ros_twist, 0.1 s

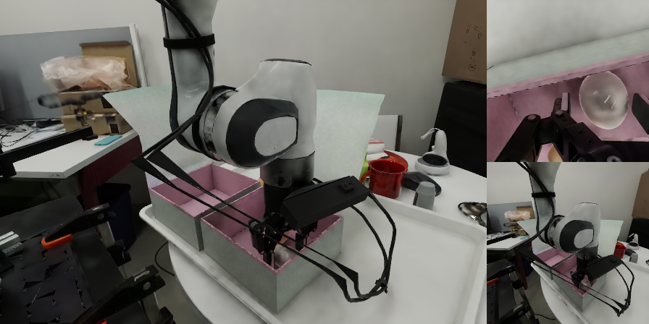R 444 -122 29, -1 0 -100, -97 22 1, 61. Camera 142 -382 390, 59 71 -39, 75 -66 -6

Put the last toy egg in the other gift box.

twist: {linear: {x: 0.016, y: 0.003, z: -0.006}, angular: {x: -0.01, y: -0.02, z: 0.00}}
gripper: {position: 0.067}
